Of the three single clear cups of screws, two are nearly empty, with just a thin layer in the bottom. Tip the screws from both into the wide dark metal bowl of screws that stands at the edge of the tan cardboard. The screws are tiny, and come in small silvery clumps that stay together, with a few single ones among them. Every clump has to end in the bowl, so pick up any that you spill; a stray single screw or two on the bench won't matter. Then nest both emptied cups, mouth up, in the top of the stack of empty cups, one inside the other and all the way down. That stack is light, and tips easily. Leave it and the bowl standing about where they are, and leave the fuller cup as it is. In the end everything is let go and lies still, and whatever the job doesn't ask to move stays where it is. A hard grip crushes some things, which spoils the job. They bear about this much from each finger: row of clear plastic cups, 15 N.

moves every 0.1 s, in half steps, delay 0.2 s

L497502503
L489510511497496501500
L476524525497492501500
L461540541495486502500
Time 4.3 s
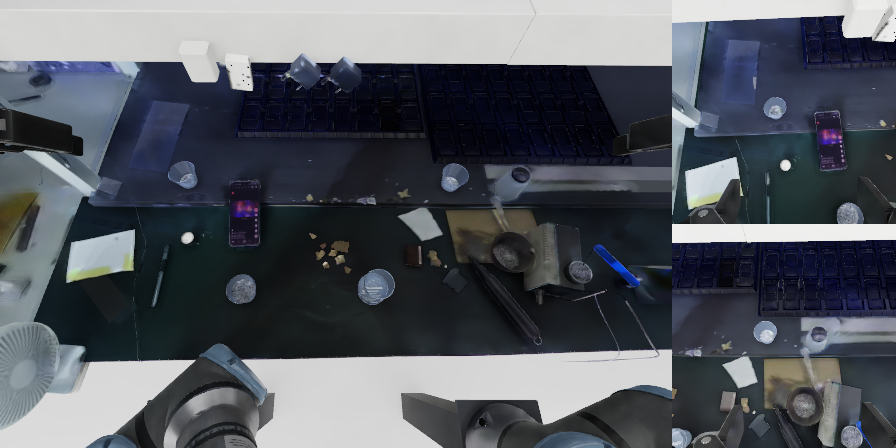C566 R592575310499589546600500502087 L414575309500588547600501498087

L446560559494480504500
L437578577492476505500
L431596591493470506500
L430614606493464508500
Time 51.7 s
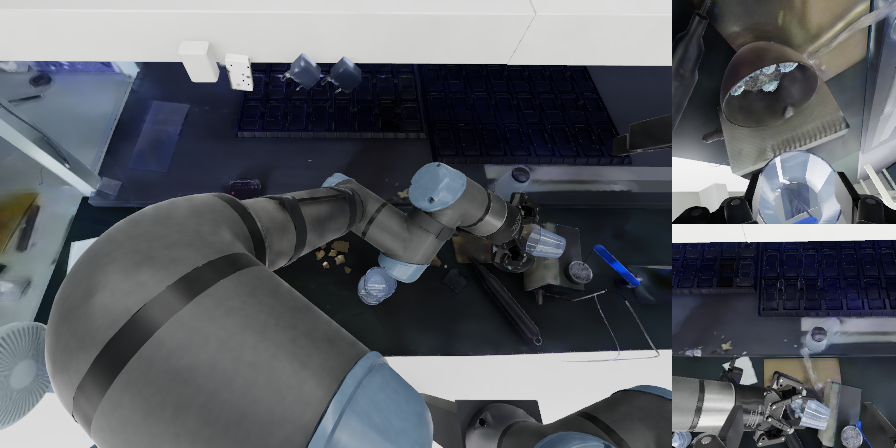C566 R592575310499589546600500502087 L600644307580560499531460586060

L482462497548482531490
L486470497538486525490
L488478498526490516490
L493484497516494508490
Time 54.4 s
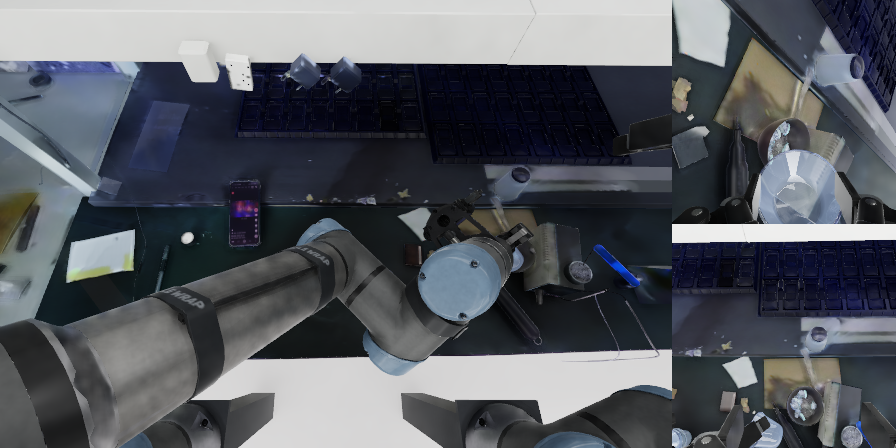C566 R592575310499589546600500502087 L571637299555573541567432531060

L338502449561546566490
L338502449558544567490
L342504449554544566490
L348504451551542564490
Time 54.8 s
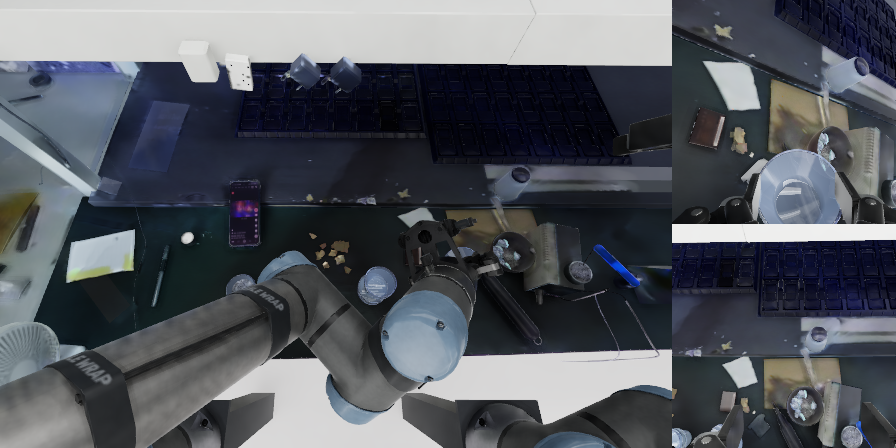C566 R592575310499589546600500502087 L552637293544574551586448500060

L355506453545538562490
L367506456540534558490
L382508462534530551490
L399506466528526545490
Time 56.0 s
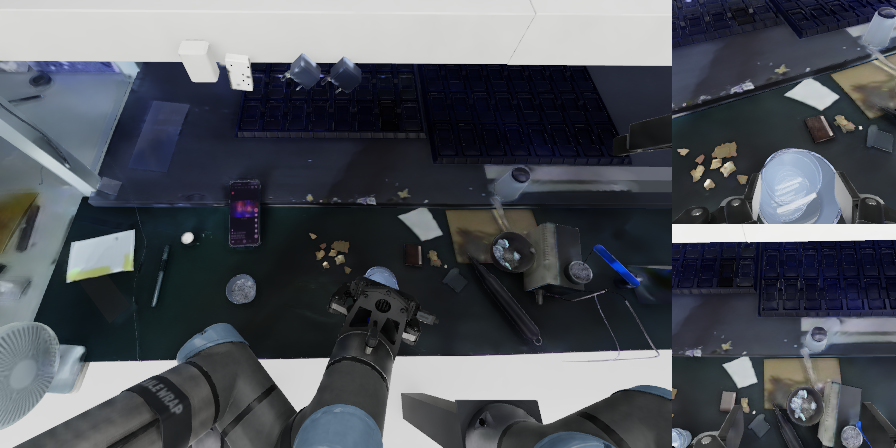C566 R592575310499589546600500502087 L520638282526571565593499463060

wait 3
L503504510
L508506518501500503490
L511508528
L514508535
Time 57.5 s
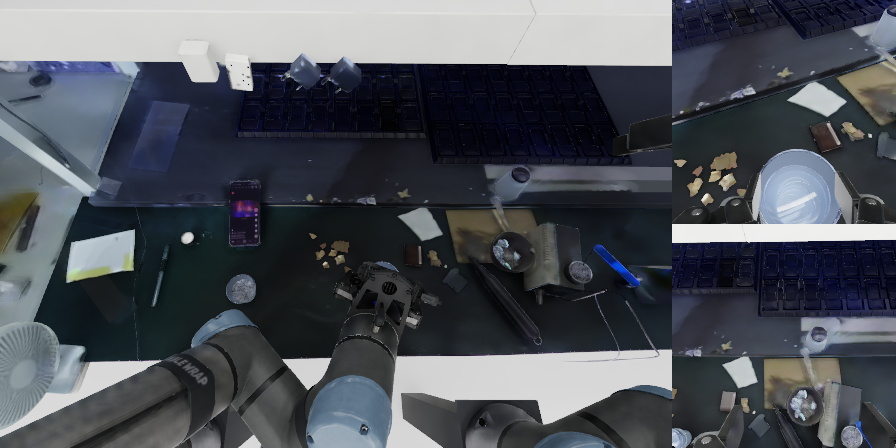C566 R592575310499589546600500502087 L522642289525571566593501464060

L503520508
L502518505
L501518503
L499518502
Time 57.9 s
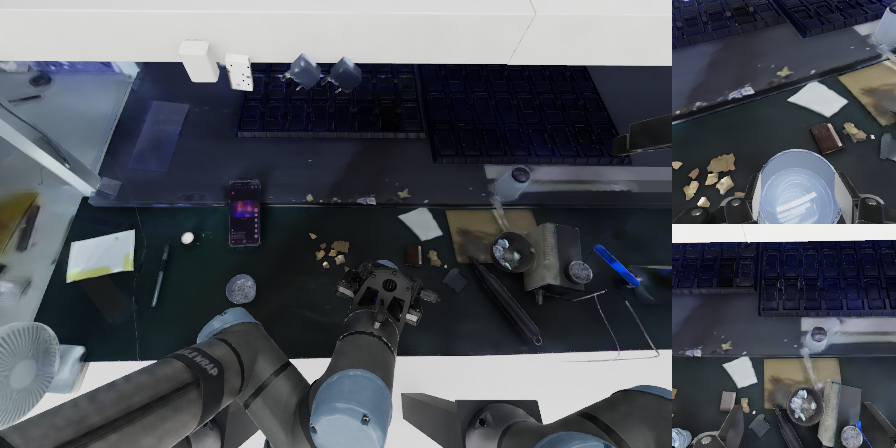C566 R592575310499589546600500502087 L522644290525571566593501464060

L499516502
L499516502
L499514502
L499512502
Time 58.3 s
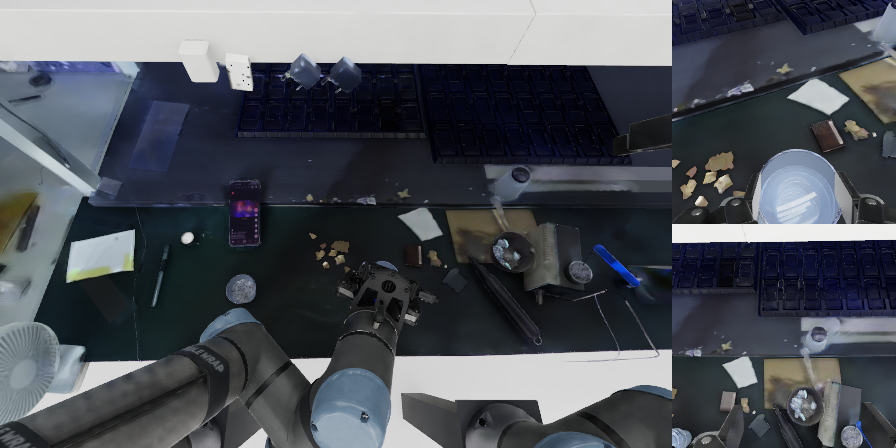C566 R592575310499589546600500502087 L522646290525571566593501464060

L499510502
L501510503
L502510501
L502508501
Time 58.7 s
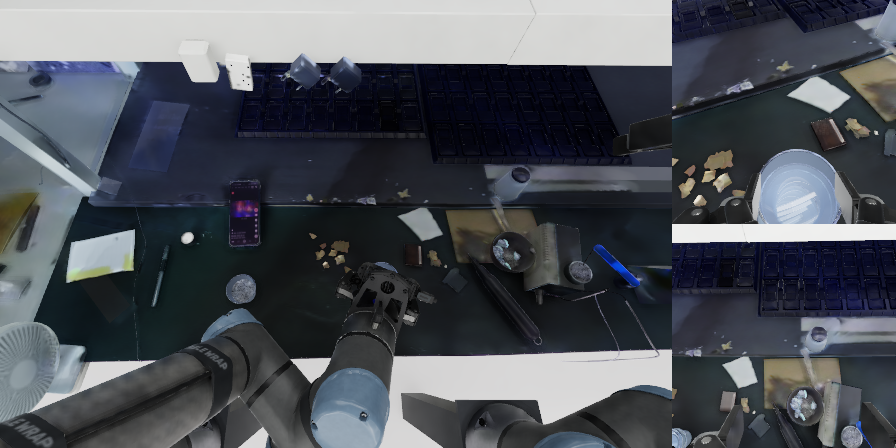C566 R592575310499589546600500502087 L522647290525571566593501464060

L500508500
L500508500
L500508500
L500510500
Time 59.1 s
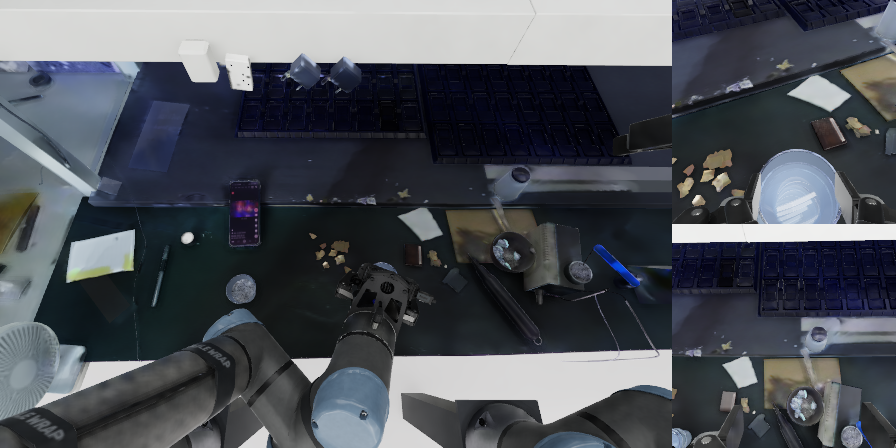C566 R592575310499589546600500502087 L522648290525571566593501464060

L500510500
L500510500
L500508500
L500506500
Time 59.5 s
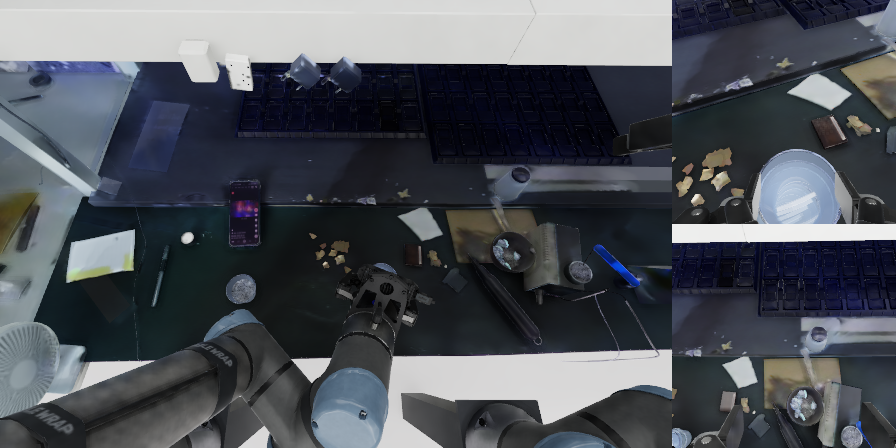C566 R592575310499589546600500502087 L522649290525571566593501464060

L500504500
L500504500
hold
hold
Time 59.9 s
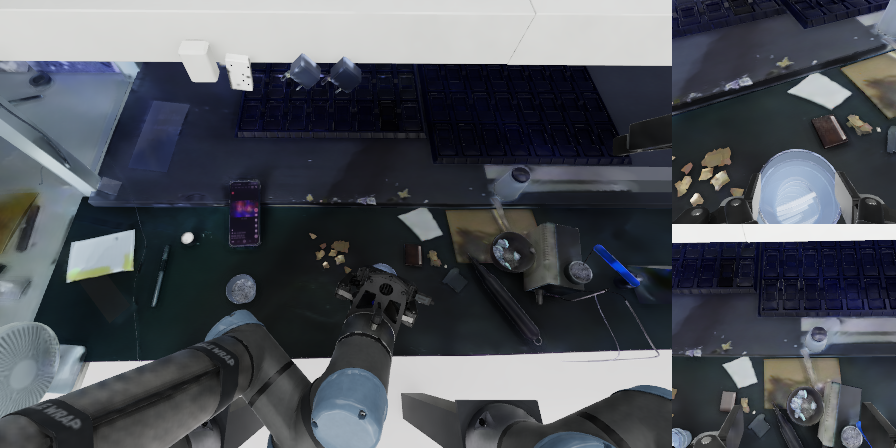C566 R592575310499589546600500502087 L522650290525571566593501464060

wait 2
L500502500
L500504500
L500506500
L500506500
L500508500
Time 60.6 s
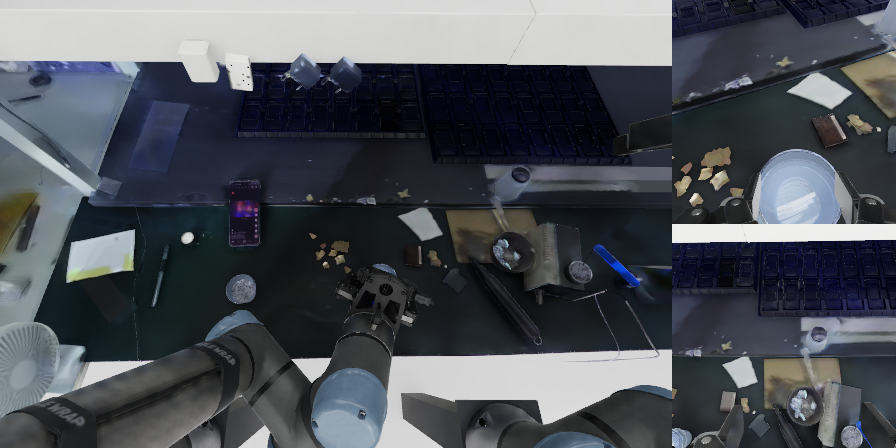C566 R592575310499589546600500502087 L522650290525571566593501464060

L500508500
L500500500
hold
hold
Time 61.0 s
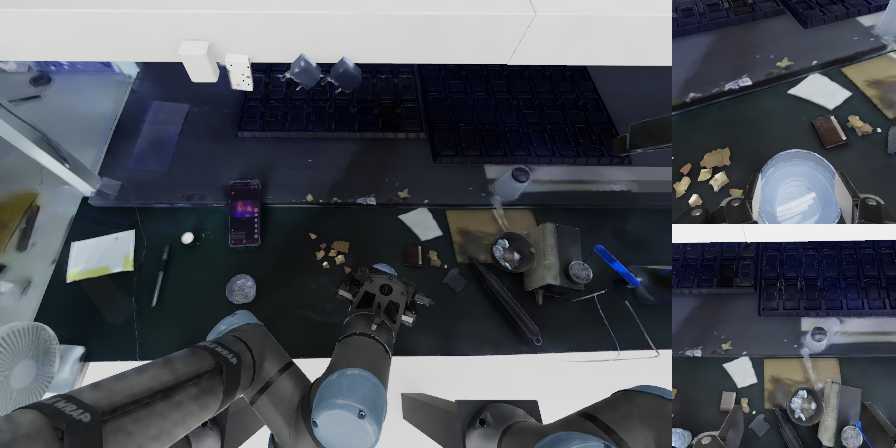C566 R592575310499589546600500502087 L522650291525570566593501464060

L500496500
L500494500
L500494500
L501494503
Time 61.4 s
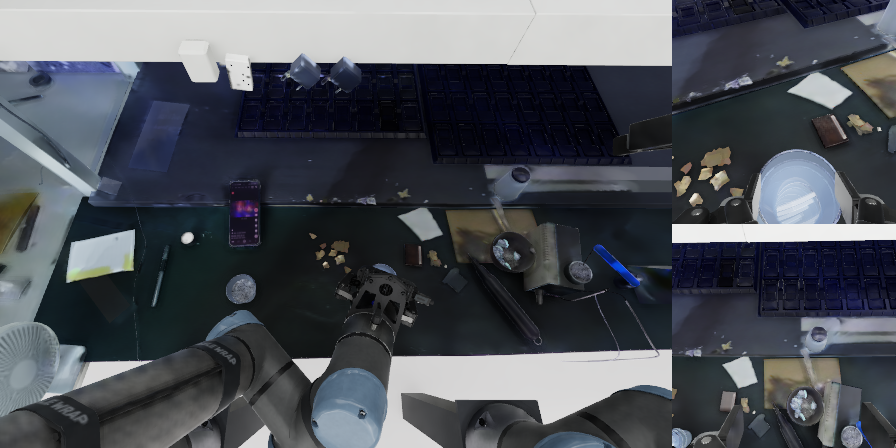C566 R592575310499589546600500502087 L522650290525571566593501464060

L501496503
L501496503
L501496503
L501496503
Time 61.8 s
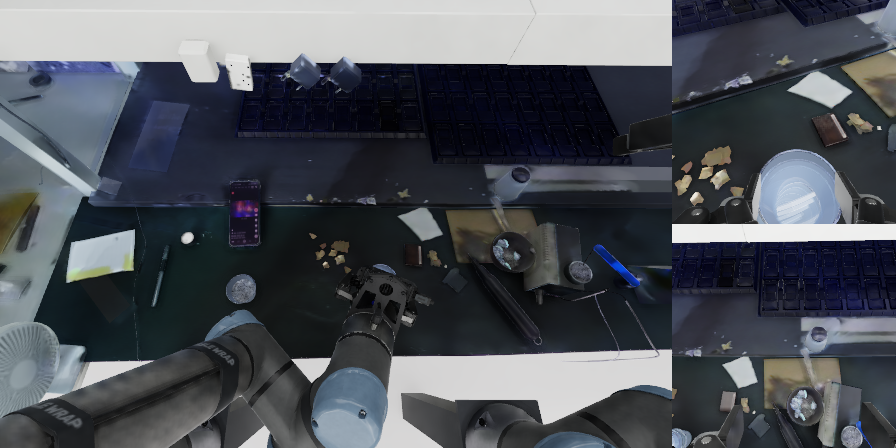C566 R592575310499589546600500502087 L522650290525571566593501463060

hold
hold
hold
hold
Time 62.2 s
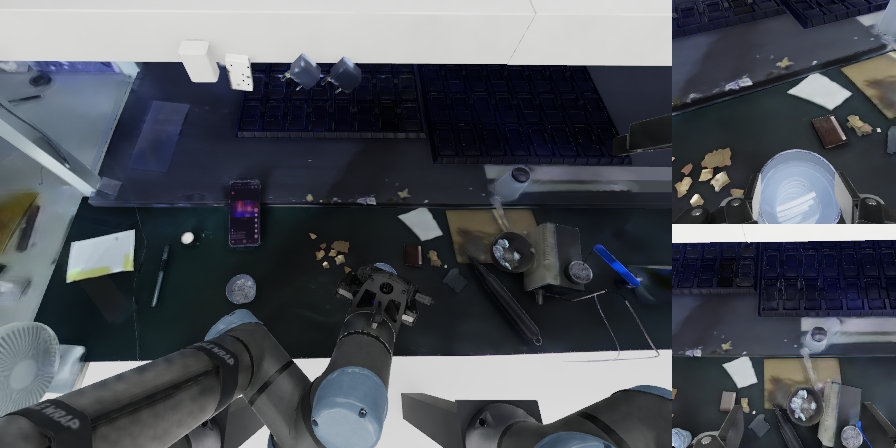C566 R592575310499589546600500502087 L522649291525571566593501463060

hold
L500502500501500498528
L500502500501500498528
L500502500501500498528
L499504497500500500528
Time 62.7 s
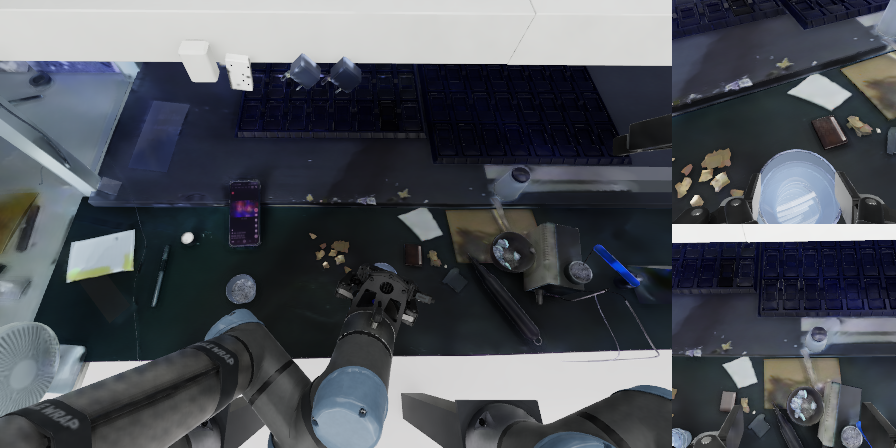C566 R592575310499589546600500502087 L522649291525570566593501463060

L499502497500500500523
L499502497500500500507
hold
hold
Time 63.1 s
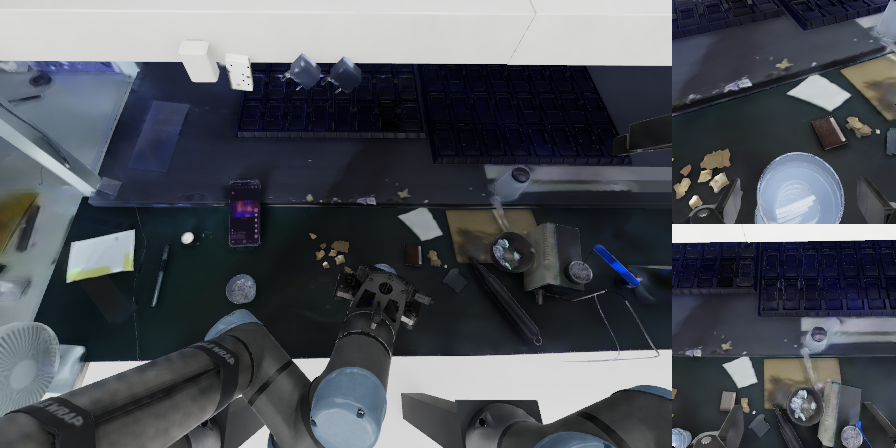C566 R592575310499589546600500502087 L522650291526570566593500463087

hold
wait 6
L491470479
L482442457
L475414437
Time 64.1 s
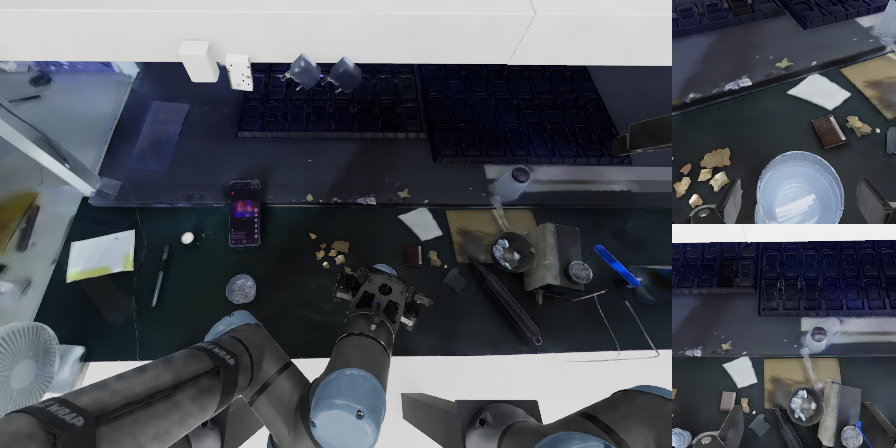C566 R592575310499589546600500502087 L522650290526570566593500463087

L470398422
L466390414
L463386411
L471414431
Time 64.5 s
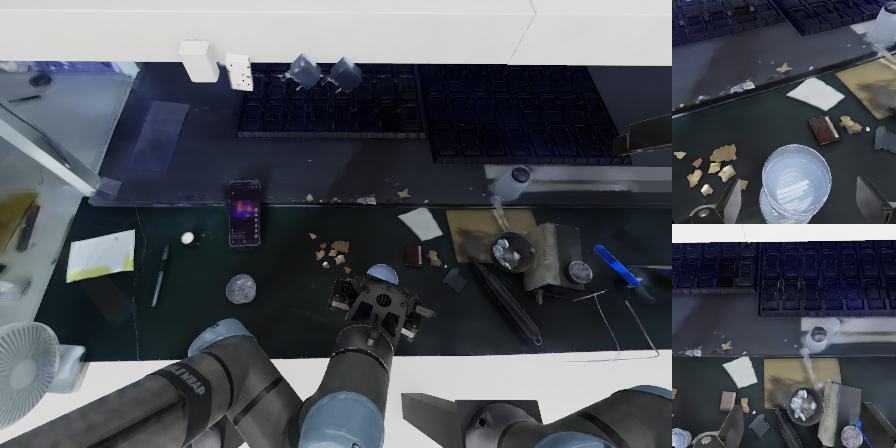C566 R592575310499589546600500502087 L520641284526570566593500463087

L479440454
L488466474
L494482487
L498490495
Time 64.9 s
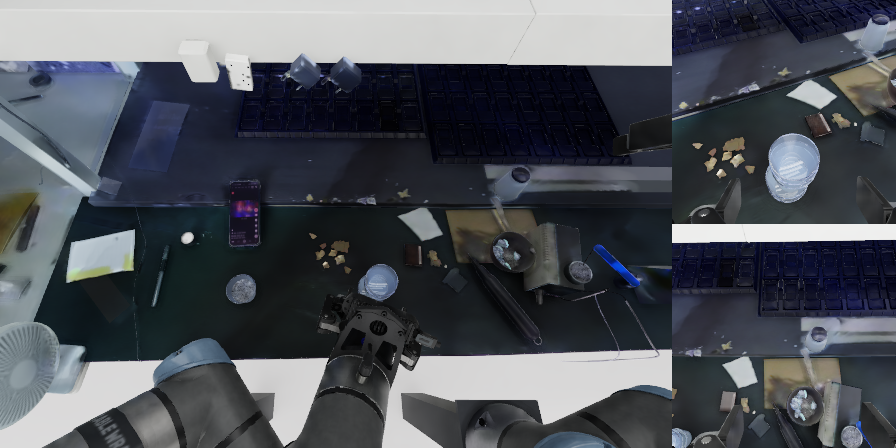C566 R592575310499589546600500502087 L516629275526570566593501463087

L501496498
hold
hold
hold
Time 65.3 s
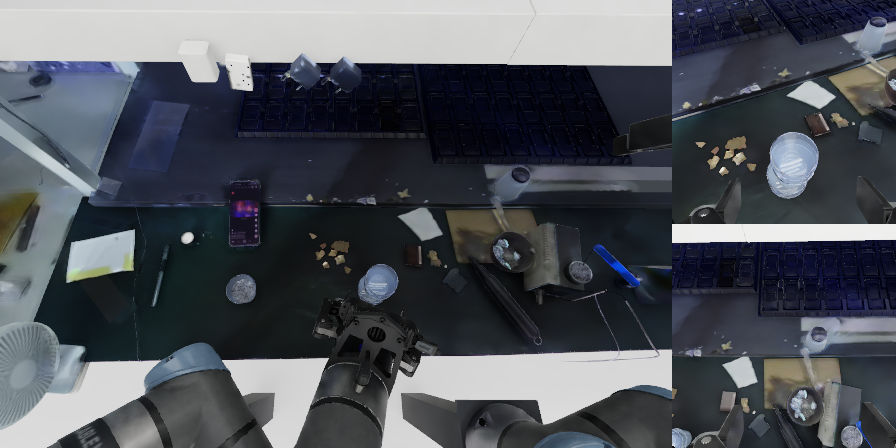C566 R592575310499589546600500502087 L516628274526570566593500463087

hold
hold
hold
hold
hold
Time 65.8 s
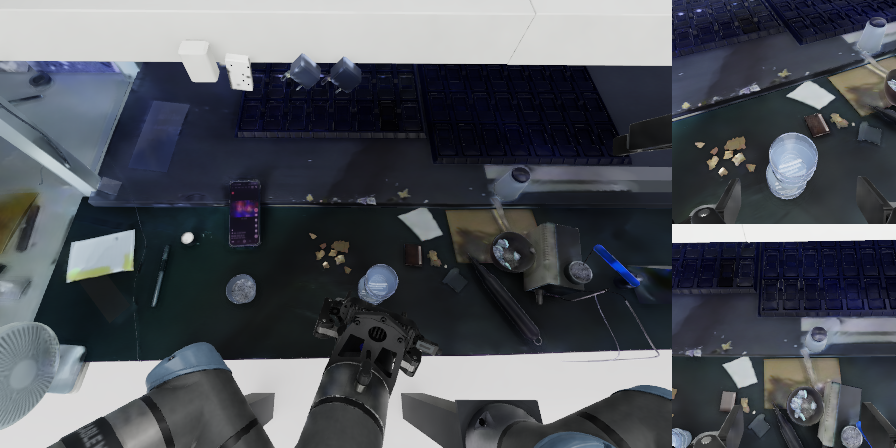C566 R592575310499589546600500502087 L516628274526570566593500463087

hold
hold
hold
hold
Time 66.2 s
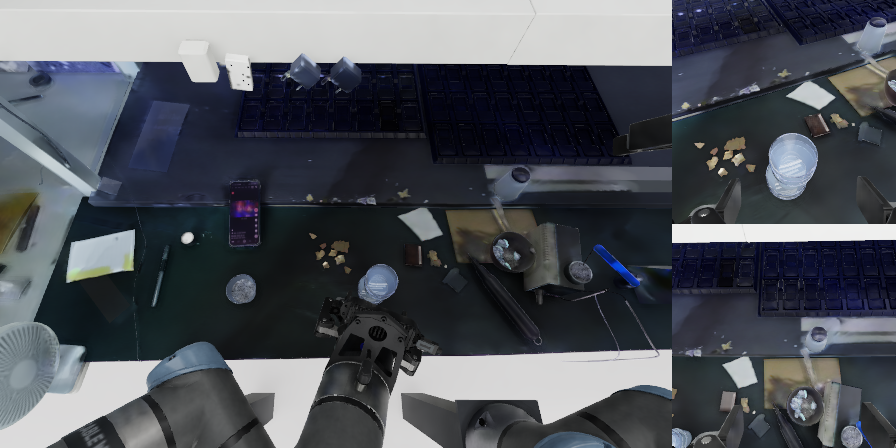C566 R592575310499589546600500502087 L516628274526570566593500463087

hold
hold
hold
hold
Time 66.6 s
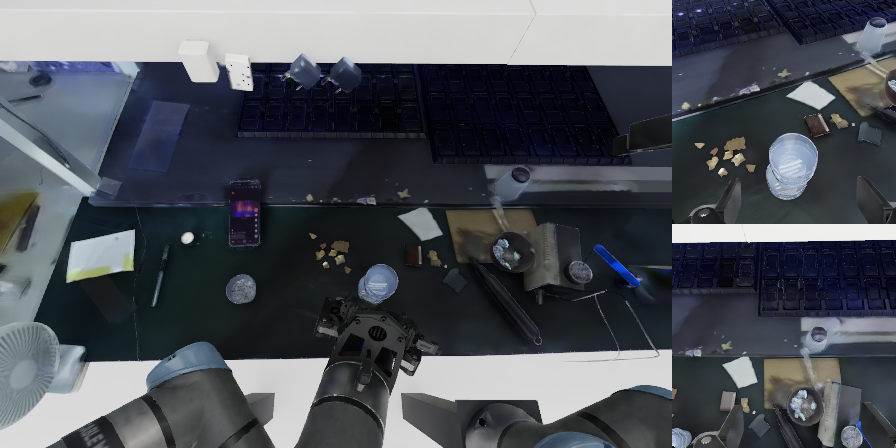C566 R592575310499589546600500502087 L516628274526570566593500463087

hold
hold
hold
hold
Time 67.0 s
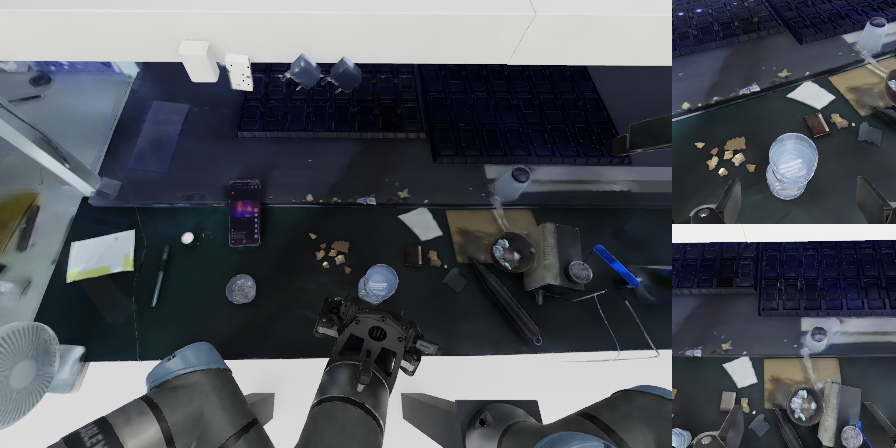C566 R592575310499589546600500502087 L516628274526570566593500463087

done
